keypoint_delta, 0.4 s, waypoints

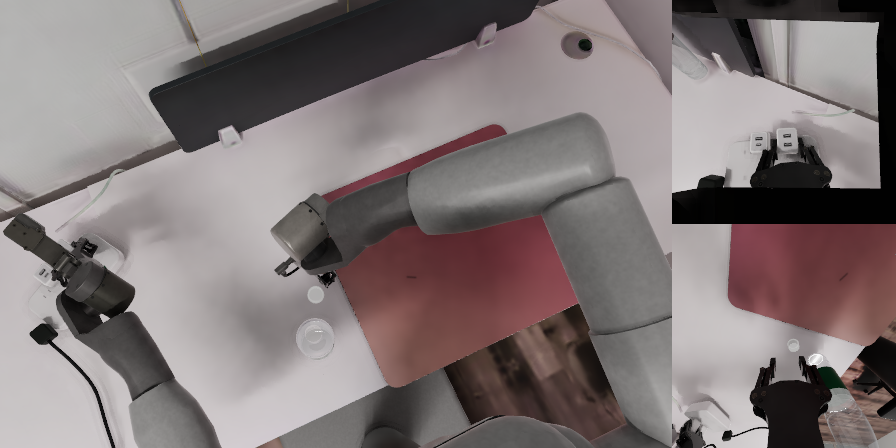R -38 935 201, 0 100 0, 70 0 -72, 43. L -491 976 235, -58 71 40, 57 1 82, 35. Camera 1038, 0 96 29, 100 0 0

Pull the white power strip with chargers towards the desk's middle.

R500500500497500503503500496 L500497500479498473519499531
